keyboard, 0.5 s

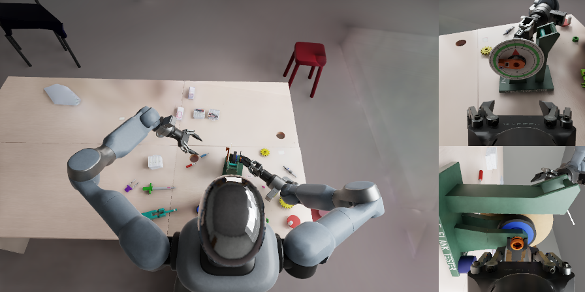R 127 1132 614, -76 -2 65, 0 -100 -2, 35. L -86 1079 647, 71 70 -8, -19 9 -98, 76. Camera 1247, 1 85 52, 100 -1 0

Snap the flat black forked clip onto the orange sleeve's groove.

R> s1 z12 L> a11 f4 s6 x40
